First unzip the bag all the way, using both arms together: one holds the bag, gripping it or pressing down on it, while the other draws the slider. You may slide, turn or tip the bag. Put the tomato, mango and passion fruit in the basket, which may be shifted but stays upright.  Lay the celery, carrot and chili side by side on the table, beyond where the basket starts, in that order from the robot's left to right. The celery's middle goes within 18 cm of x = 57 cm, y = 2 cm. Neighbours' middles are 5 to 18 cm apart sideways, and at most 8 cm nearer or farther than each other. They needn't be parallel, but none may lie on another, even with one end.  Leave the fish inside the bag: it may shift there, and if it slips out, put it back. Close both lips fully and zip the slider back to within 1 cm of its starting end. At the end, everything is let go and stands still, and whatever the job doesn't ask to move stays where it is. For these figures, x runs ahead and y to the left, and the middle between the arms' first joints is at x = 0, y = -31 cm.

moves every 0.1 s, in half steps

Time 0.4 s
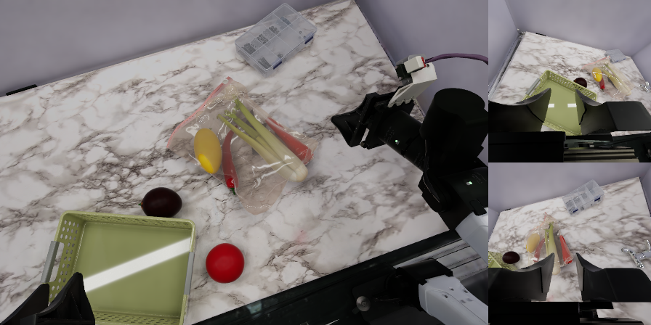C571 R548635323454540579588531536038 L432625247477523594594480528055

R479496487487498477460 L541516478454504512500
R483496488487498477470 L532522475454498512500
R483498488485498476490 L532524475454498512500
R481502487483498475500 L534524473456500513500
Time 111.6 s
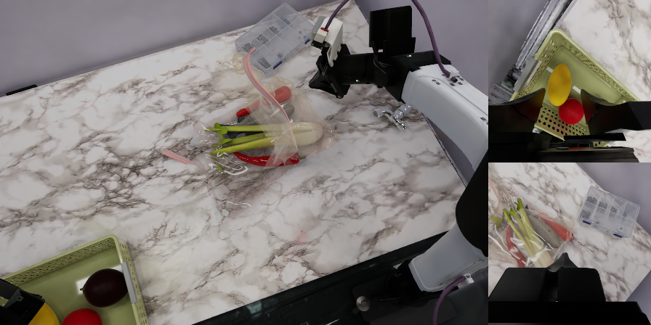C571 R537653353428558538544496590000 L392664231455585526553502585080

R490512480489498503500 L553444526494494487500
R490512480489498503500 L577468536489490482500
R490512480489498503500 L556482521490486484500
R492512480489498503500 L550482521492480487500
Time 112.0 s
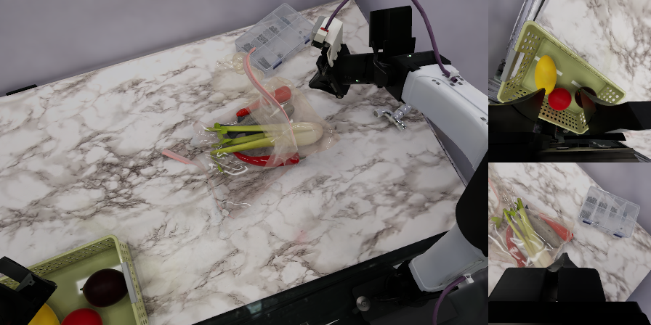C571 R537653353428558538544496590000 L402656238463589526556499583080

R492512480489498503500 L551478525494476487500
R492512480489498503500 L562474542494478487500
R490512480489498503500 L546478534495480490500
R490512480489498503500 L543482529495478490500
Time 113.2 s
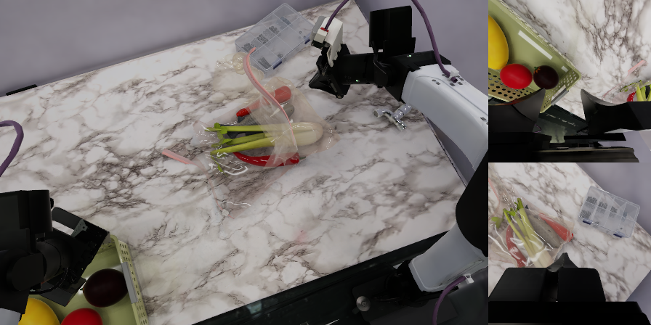C571 R537653353428558538544496590000 L429653257479596518545494589080

R492510480489498503500 L557492538499482485500
R490512480489498503500 L572492551497482482500
R490512480489498503500 L558494540498486487500
R492512480489498503500 L556496540498484487500
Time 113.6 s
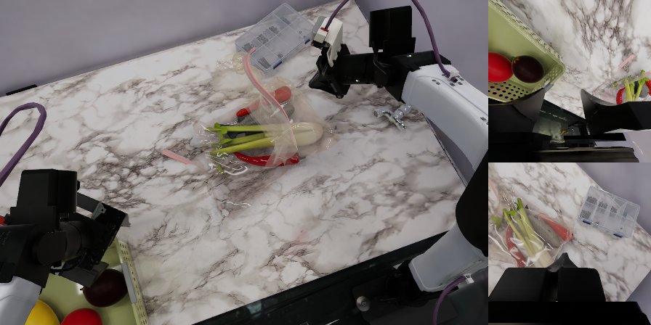C571 R537653353428558538544496590000 L438653264485597517541491591080

R492512480489498503500 L558496540496482486500
R490512480489498503500 L571496553497484484500
R490510480489498503500 L556496542498486487500
R490510480489498503500 L557500538496486486500
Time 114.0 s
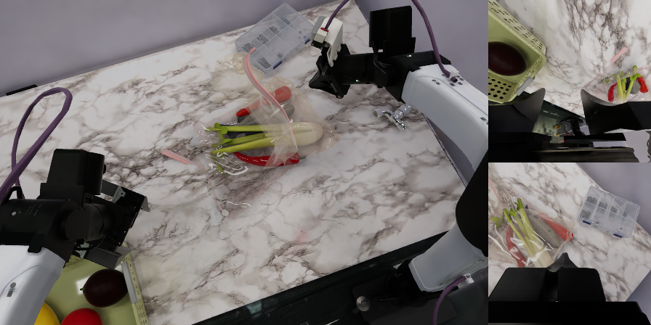C571 R537653353428558538544496590000 L447653271491598515536489592080

R492512480489498503500 L558500540498484487500
R490512480489498503500 L572500556499484485500
R490512480489498503500 L558502540497488489500
R490512480489498503500 L558502542498486487500
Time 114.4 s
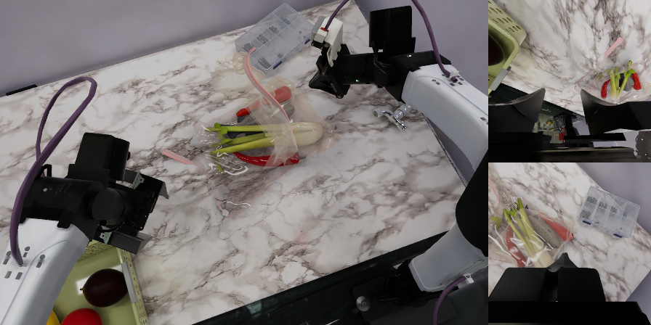C571 R537653353428558538544496590000 L456655278497599514532487594080

R492510480489498503500 L560502547498486487500
R492510480489498503500 L573504558499486485500
R490512480489498503500 L561506545497488489500
R490512480489498503500 L560508543498488487500
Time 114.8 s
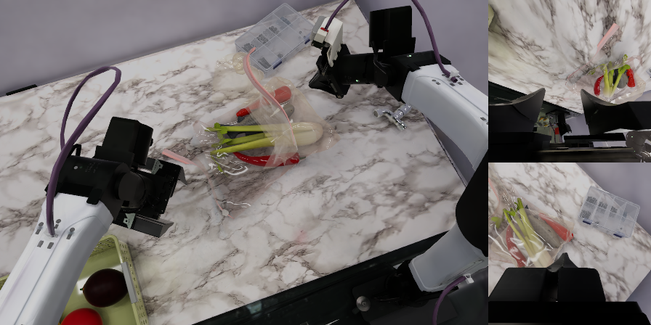C571 R537653353428558538544496590000 L465656284503599514529486595080

R492512480489498503500 L560506547498486487500
R492512480489498503500 L572508557499486485500
R490512480489498503500 L561508545498488487500
R490512480489498503500 L562512542498488487500
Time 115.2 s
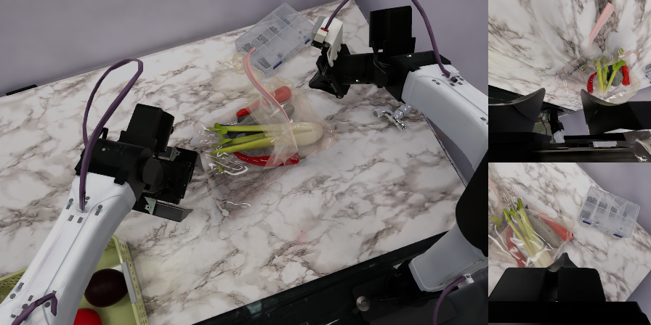C571 R537653353428558538544496590000 L474658291509599513524485596080

R492512480489498503500 L563510546498488487500
R492510480489498503500 L575510559499486485500
R490512480489498503500 L563510546499490489500
R490512480489498503500 L562514542497488489500
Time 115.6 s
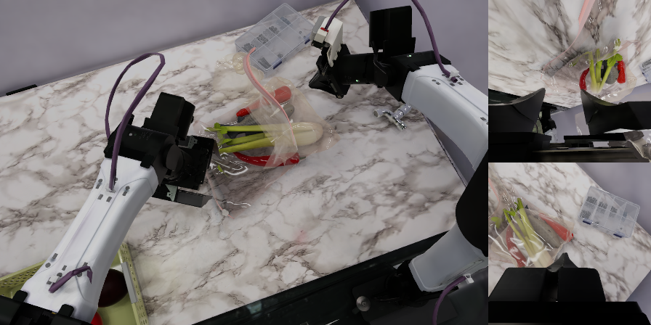C571 R537653353428558538544496590000 L482660298514598514521483596080

R490512480489498503500 L562512542496488486500
R492510480489498503500 L569510552499488485500
R492512480489498503500 L559512539496490488500
R490512480489498503500 L554512528495490490500
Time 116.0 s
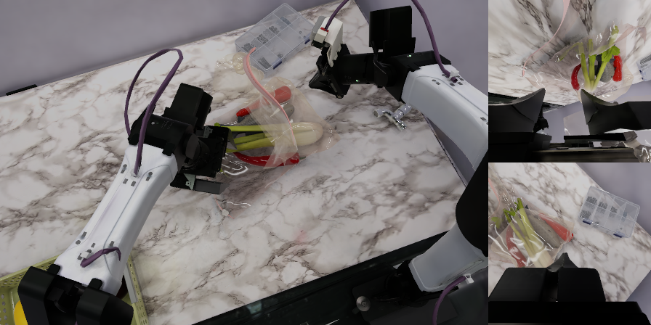C571 R537653353428558538544496590000 L492663306520597515517482597080

R490512480489498503500 L546508526494490492500
R492512480489498503500 L542506525496490492500
R492512480489498503500 L536508518494492494500
R490512480489498503500 L531510508493494496500
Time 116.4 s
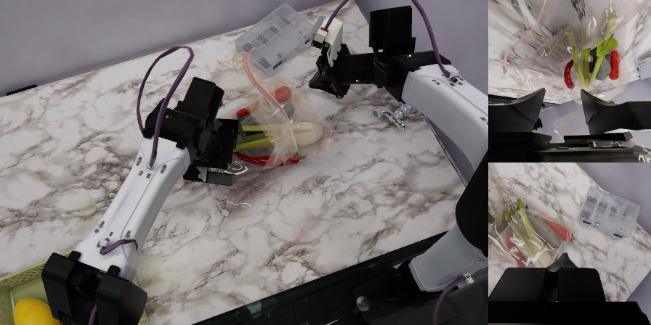C571 R537653353428558538544496590000 L498664311523596516514480597080

R490512480489498503500 L525508506493494496500
R490512480489498503500 L522508503493494496500
R492510480489498503500 L522506503492494497500
R492510480489498503500 L522508505492494497500
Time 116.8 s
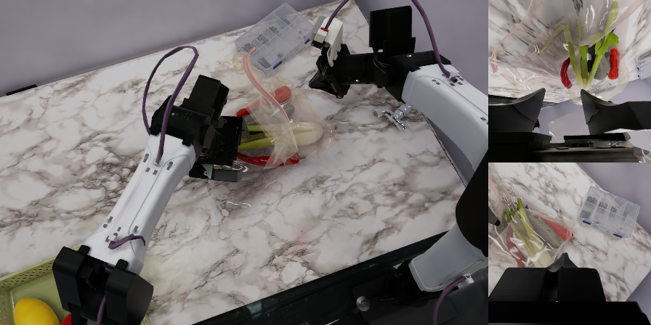C571 R537653353428558538544496590000 L500665313525595516512480597080

R490512480489498503500 L522508505492496497500
R490512480489498503500 L515508499492496497500
R492512480489498503500 L511506493492496499500
R492510480489498503500 L507504492494496500500
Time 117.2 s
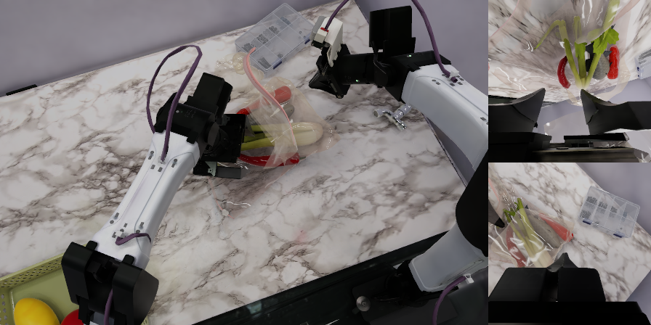C571 R537653353428558538544496590000 L502665314526595516511481597080

R490512480489498503500 L507504492494496500500
R490512480489498503500 L506504494496496501500
R492512480489498503500 L507504492496496501500
R490512480489498503500 L506504494
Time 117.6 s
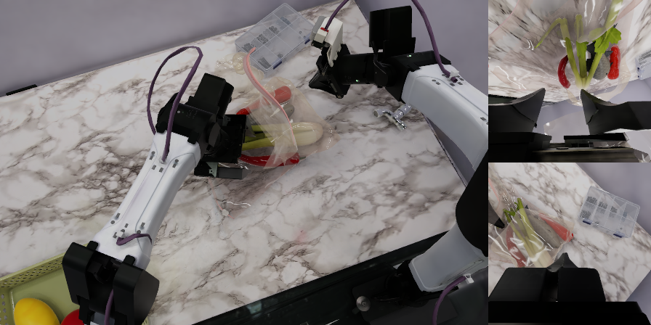C571 R537653353428558538544496590000 L502665314526595515510481598080

R492512480489498503500 L504504495
R492512480489498503500 L499504497
R490512480489498503500
R490512480489498503500
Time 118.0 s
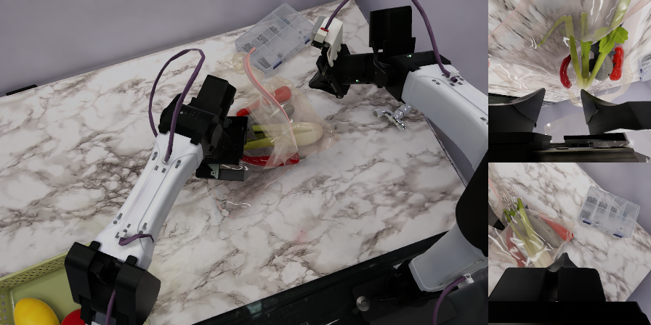C571 R537653353428558538544496590000 L503666313526596514509483598080

R492512480489498503500
R492510480489498503500
R492512480489498503500
R490512480489498503500
R490512480489498503500 L497500501500500500462
R492512480489498503500 L497500501500500500462
R492512480489498503500 L497498501500500500472
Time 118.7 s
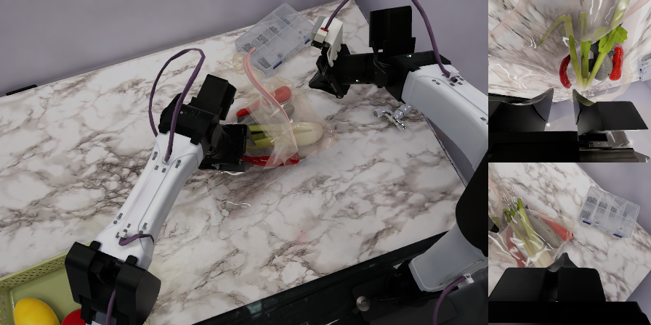C571 R537653353428558538544496590000 L503666313526596514509483598043

R490512480489498503500
R492512480489498503500
R490512480489498503500
R492512480489498503500
R490512480489498503500 L510524501
R490512480489498503500 L518544504
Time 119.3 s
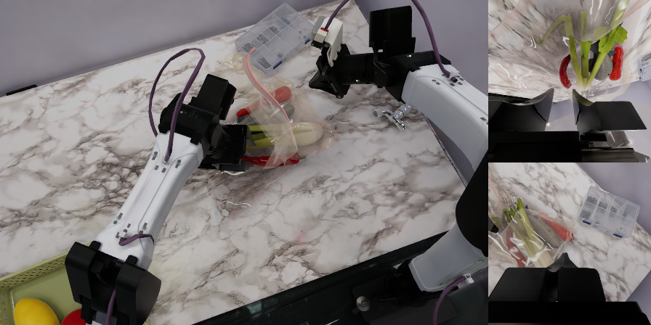C571 R537653353428558538544496590000 L503666313526596514509483598043

R490512480489498503500 L520550504
R490512480489498503500 L520556504500502500500
R492512480489498503500 L521554501
R492512480489498503500 L520550503
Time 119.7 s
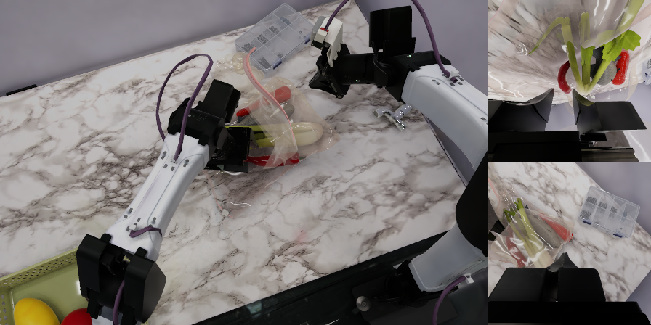C571 R537653353428558538544496590000 L505672314526596514510483598043

R490512480489498503500 L517544499
R490512480489498503500 L513540498
R492512480489498503500 L511536497
R490512480489498503500 L511534499
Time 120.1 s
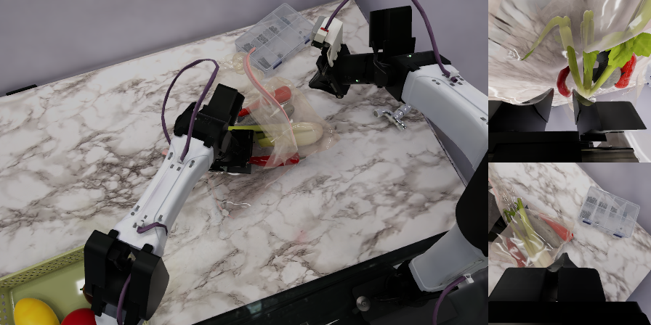C571 R537653353428558538544496590000 L507675315526595514510482598043

R490512480489498503500 L509536499
R490512480489498503500 L509538497
R492512480487498502500 L508534496
R490512480489498503500 L506528496
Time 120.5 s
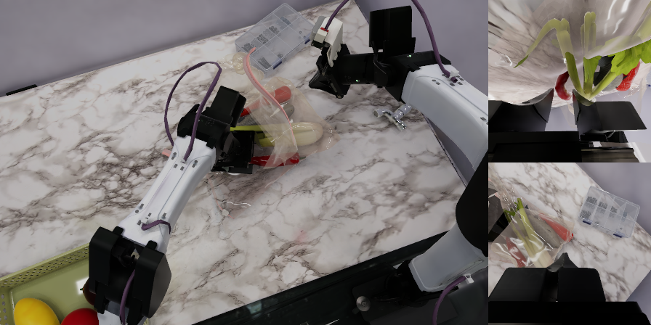C571 R537653353428558538544496590000 L507678315527595514510482598043

R490512480489498503500 L506522496
R492512480489498503500 L504518493
R492512480489498503500 L504518493
R492510480489498503500 L504516493
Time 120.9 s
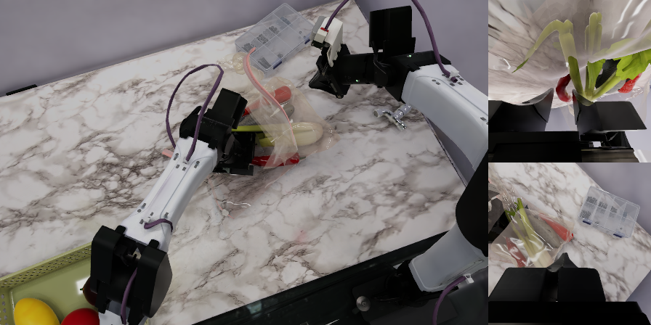C571 R537653353428558538544496590000 L508680315526595514510483598043

R490512480489498503500 L503508497
R490512480489498503500
R490510480489498503500
R492510480489498503500 L496502499
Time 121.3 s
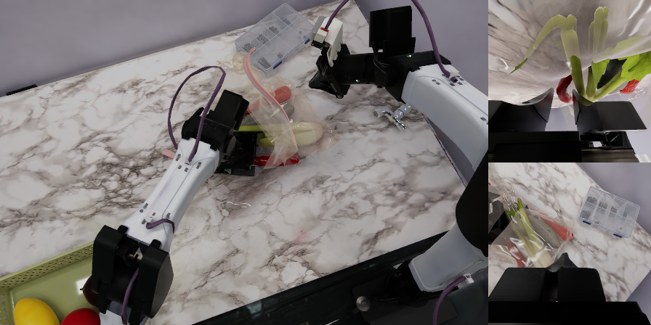C571 R537653353428558538544496590000 L509680314527595514510483598043

R490512480489498503500 L496502499
R490512480489498503500
R490510480489498503500 L497496501
R490512480489498503500 L499496502
R492512480489498503500 L499496502
R490512480489498503500 L499496502
R492512480489498503500 L499496502
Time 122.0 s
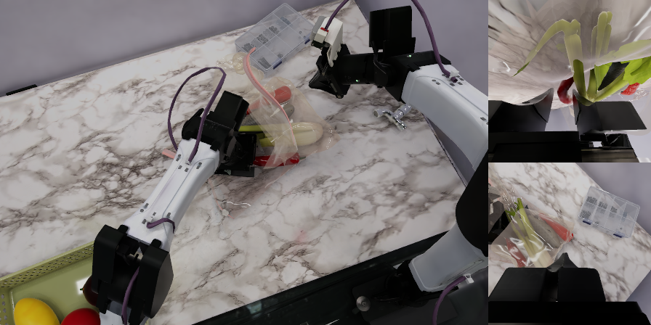C571 R537653353428558538544496590000 L508681314526596513510483598043

R492512480489498503500 L499496502500500500460
R490512480489498503500 L499496502500500500460
R492512480489498503500 L499496502500500500471
R492512480489498503500 L499496502500500500478
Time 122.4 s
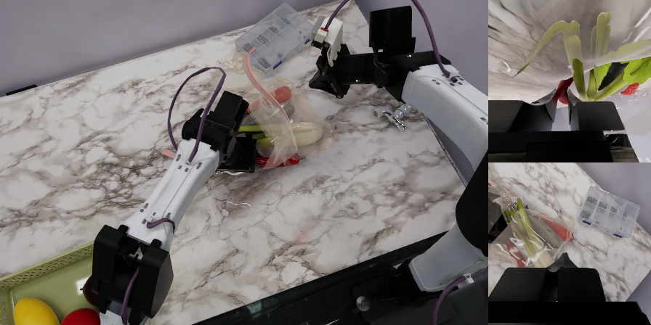C571 R537653353428558538544496590000 L508681314526596513510484598022

R490512480487498502500 L499496502500500500479
R490512480489498503500 L499496502500500500479
R490512480489498503500 L501496503
R492512480489498503500
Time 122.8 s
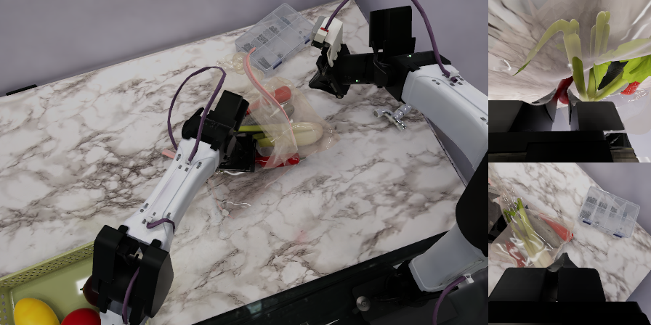C571 R537653353428558538544496590000 L508681314526596513510484598022

R492512480487498502500 L487492494
R490512480487498502500 L473484487
R490512480489498503500 L463470477
R492512480489498503500 L453452472
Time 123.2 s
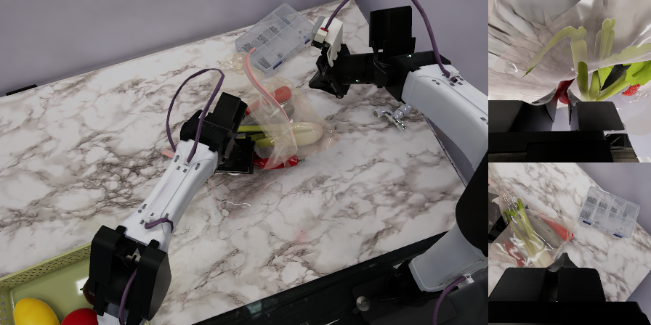C571 R537653353428558538544496590000 L507681312526596512510485598022

R492512480489498501500 L445430469
R492512480489498503500 L446410472
R492512480489498503500 L463418479507504498490
R492512480489498503500 L478436484507504498490
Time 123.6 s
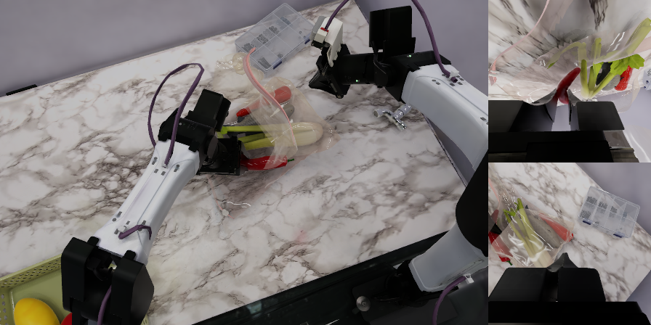C571 R537653353428558538544496590000 L500673310525596513509484598022

R492512480489498503500 L490464486504504499490
R492512480489498503500 L493482483
R492512480489498503500 L493484483
R492512480489498503500 L494482485
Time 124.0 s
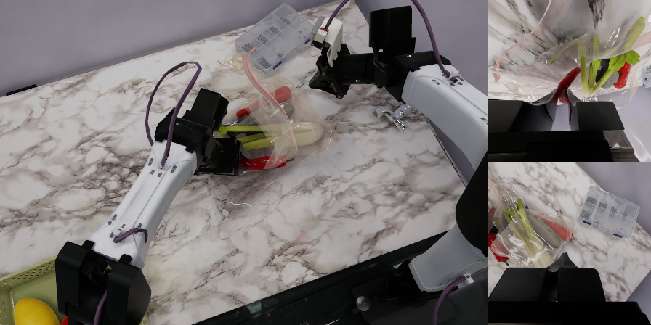C571 R537653353428558538544496590000 L499672309525596512510485598022

R492512480489498503500 L495480490
R492512480487498502500 L499476497
R492510480489498503500 L500482500
R492512480489498503500 L499492502
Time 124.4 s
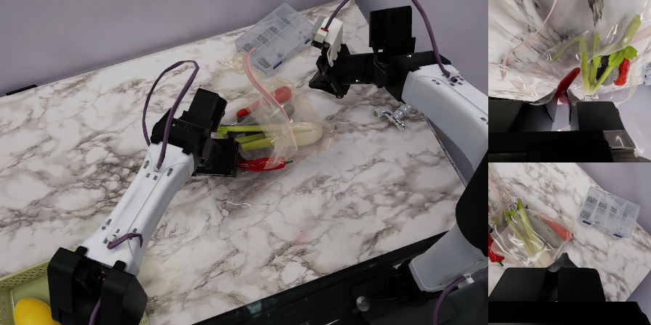C571 R537653353428558538544496590000 L498670308524596513511484598022

R492512480489498503500
R492512480487498502500 L503498503
R490512480489498503500 L503498503
R492512480489498503500 L504498501
R490512480489498503500 L504498501
R492512480487498502500 L504498501
R492512480489498503500 L503498503
R492512480489498503500
R492512480489498503500 L503498503
R492512480487498502500 L504498501
R490512480487498502500 L473498506504506499490
R492512480489498503500 L444498509510512501490
R490512480489498503500 L438498509510514501490
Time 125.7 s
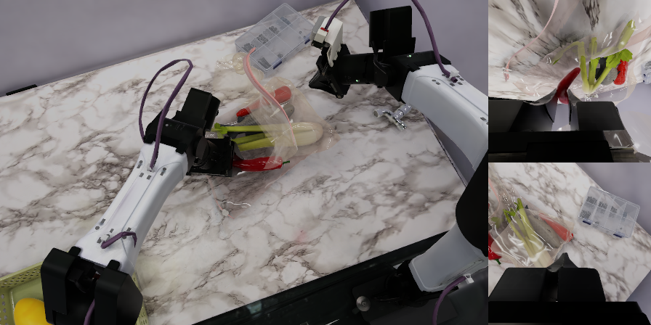C571 R537653353428558538544496590000 L495669309526595514513482598022

R492512480489498503500 L422496512513516504490
R492512480487498502500 L420498513515520507490
R490512480487498502500 L420504507514522509490
R492512480489498503500 L411506506514522509490
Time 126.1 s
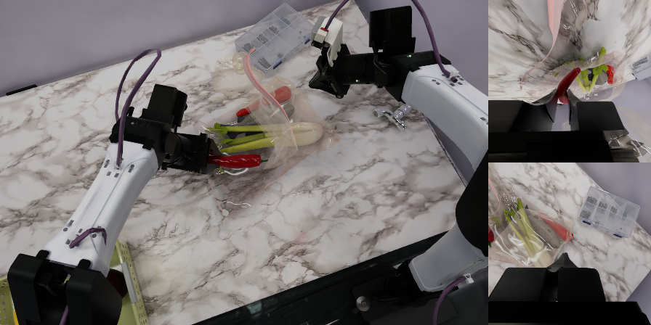C571 R537653353428558538544496590000 L483668311527594519519476595022

R492512480489498503500 L409506508516524509490
R492512480489498503500 L406504509516524509490
R492512480489498503500 L429504506514522509490
R492512480487498502500 L429504506514522509490
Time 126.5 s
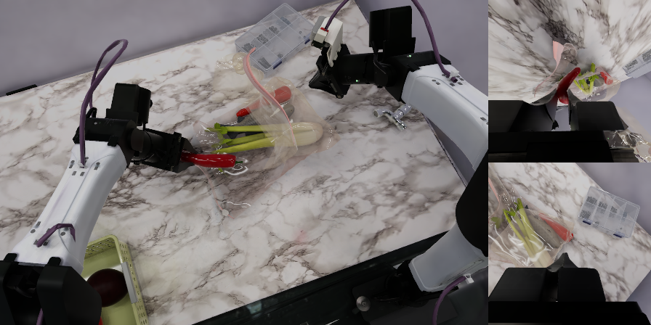C571 R537653353428558538544496590000 L469668313527593523528470591022

R492512480487498502500 L427506503514524509490
R492512480489498503500 L414506505514526509490
R490512480489498503500 L425506505512520508490
R492512480487498502500 L422508506512520508490
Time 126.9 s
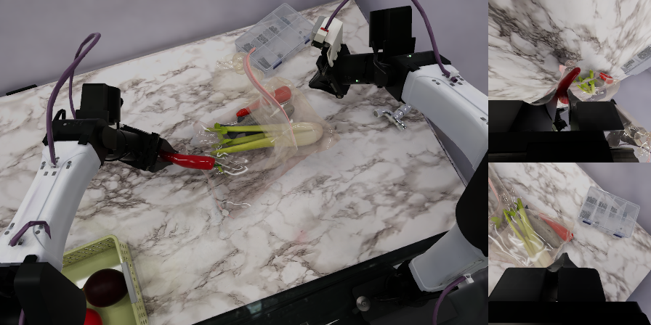C571 R537653353428558538544496590000 L457668314527592527536464586022

R492512480487498502500 L426508507514522509490
R492512480489498503500 L417508510516526509490
R490512480489498503500 L429508510514522509490
R492512480487498502500 L423512515514522509490
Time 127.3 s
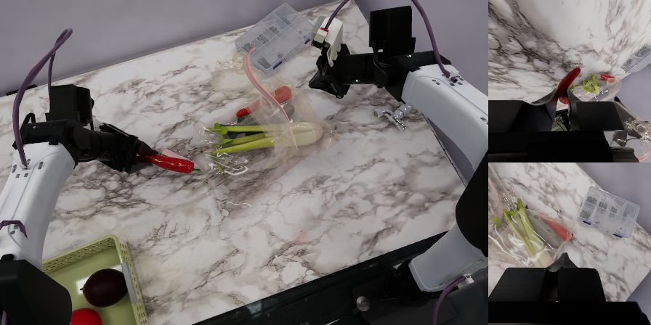C571 R537653353428558538544496590000 L445667314528591530544460580022

R492512480489498503500 L424514519516524509490
R492512480489498503500 L416516525518526510490
R492512480489498503500 L428526520512520508490
R492512480487498502500 L425540517508520507490
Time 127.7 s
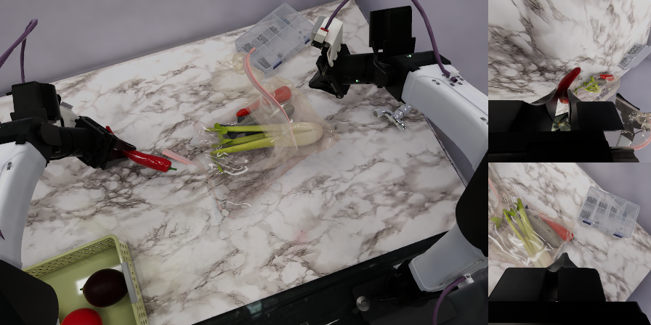C571 R537653353428558538544496590000 L435665316528589537551454572022

R492512480487498502500 L428548514506522506490
R492512480489498503500 L427546518508524507490
R492512480487498502500 L437542511504520506490
R490512480487498502500 L448546506503516505490
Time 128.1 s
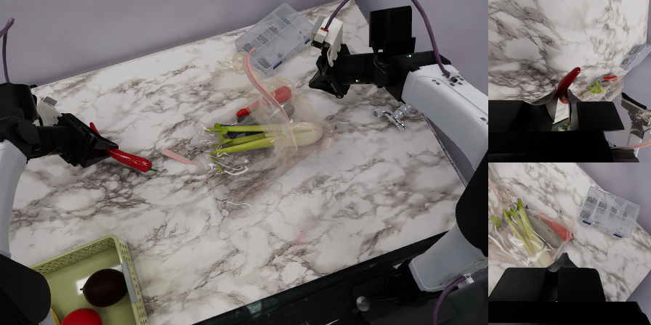C571 R537653353428558538544496590000 L422667319528587541559450564022

R492512480489498503500 L463548503501516504490
R492512480489498503500 L470550503499514504490
R492512480487498502500 L470548507499512502490
R492512480489498503500 L475544506497508501490
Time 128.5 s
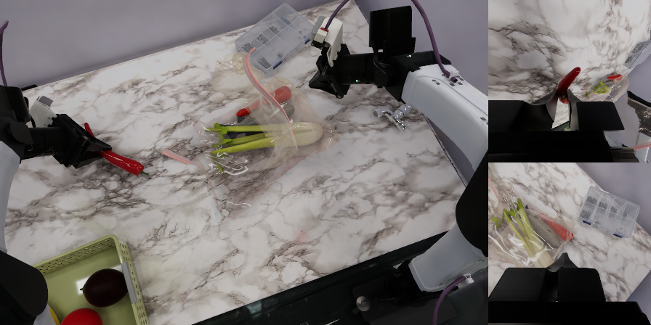C571 R537653353428558538544496590000 L418669319529586542563450559022

R492512480487498502500 L484544503497506501490
R490512480489498503500 L491548501496504501490
R492512480489498503500 L496552501494502500490
R492512480487498502500 L496556501494502500490
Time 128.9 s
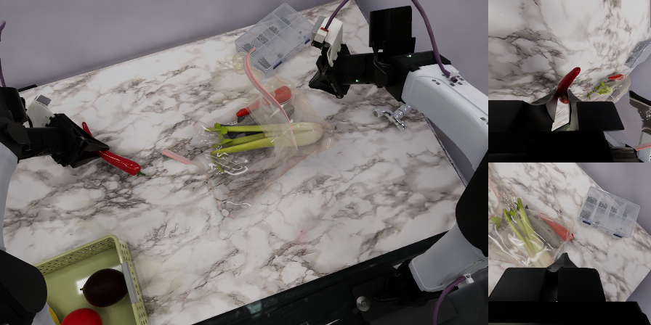C571 R537653353428558538544496590000 L416670320529585543565449557022

R492512480487498502500 L494562500494502500490
R490512480487498502500 L494564498492502499490
R492512480487498502500 L497562495490500499490
R492512480489498503500 L498560493491500497490
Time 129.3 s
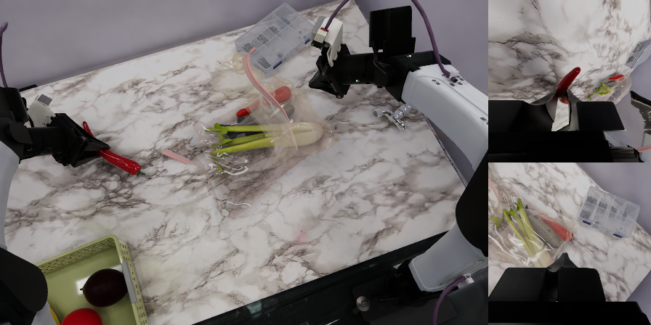C571 R537653353428558538544496590000 L416671320529585543566449556022

R492512480489498503500 L498556493491500497490
R492510480489498503500 L498554493491500497490
R492512480487498502500 L496552492490500499490
R492512480487498502500 L496546492490500499490
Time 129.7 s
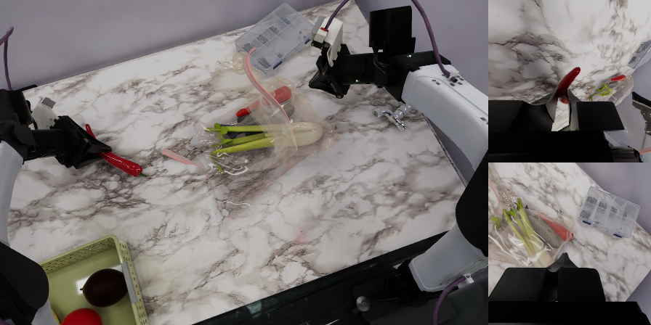C571 R537653353428558538544496590000 L416675320530586541565450557022

R492512480487498502500 L498532493494500500490
R492512480489498503500 L497510497
R492512480489498503500
R492512480487498502500
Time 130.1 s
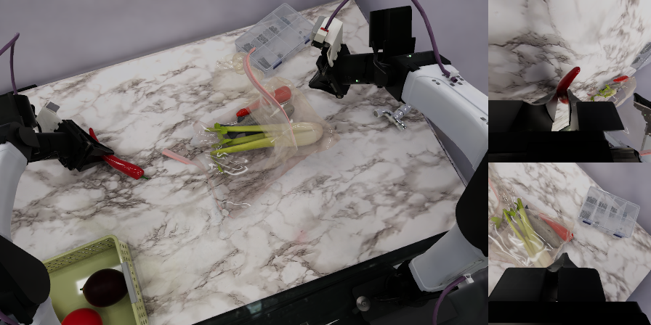C571 R537653353428558538544496590000 L416678319532586540564450557022

R492512480487498502500
R492512480487498502500
R492512480489498503500
R492512480489498503500 L498500499499498502540
R492512480487498502500 L498500499499500502540
R490512480487498502500 L500498500499500502540
R492512480487498502500 L503492503502500501530
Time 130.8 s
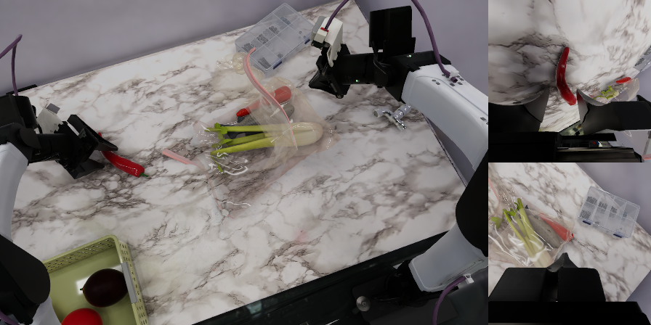C571 R537653353428558538544496590000 L415679319530587539565452558066

R492512480487498502500 L503490503503500499526
R492512480489498503500 L505490504501500498517
R492512480489498503500 L502494501
R492512480489498503500 L500496500
R492512480487498502500 L500496500
R492512480487498502500 L500496500
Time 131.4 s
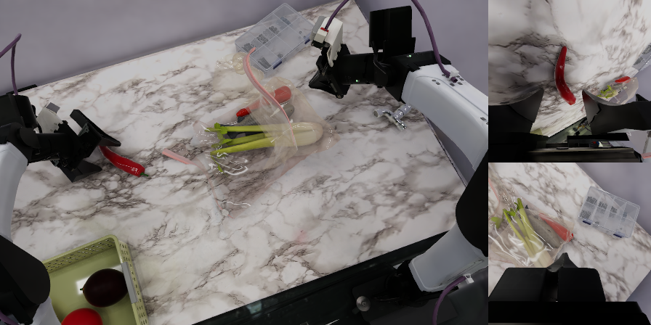C571 R537653353428558538544496590000 L416679319530587540565451558087

R492512480489498503500 L500494500
R492512480487498502500 L499494502
R492512480487498502500 L494464498
R492512480489498503500 L490436492
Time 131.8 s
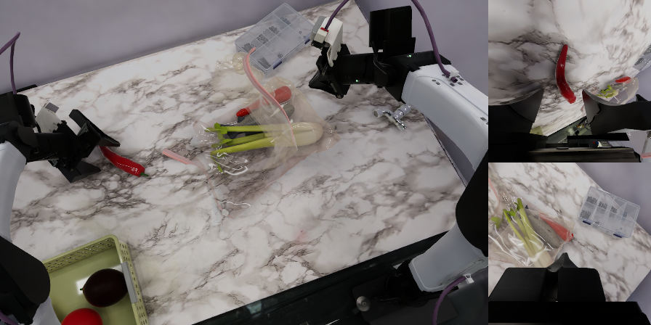C571 R537653353428558538544496590000 L415677319530587538565452559087

R492512480489498503500 L486412485
R492510480489498503500 L483396475
R490512480487498502500 L503412480514512503500
R492512480487498502500 L527430488525526506500
